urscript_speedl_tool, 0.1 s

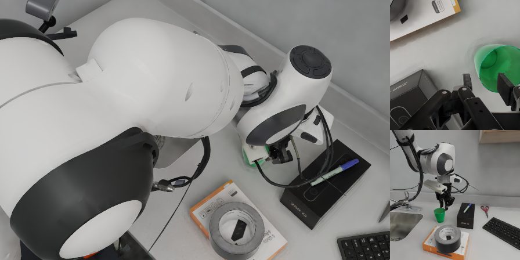R 167 776 474, -4 99 14, -28 -14 95, 34. Camera 897, 0 83 56, 100 0 0

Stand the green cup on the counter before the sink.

speedl(in_tool([0.004, 0.001, 0.096, 0.00, 0.00, 0.00]), a=5)
rq_move(147)
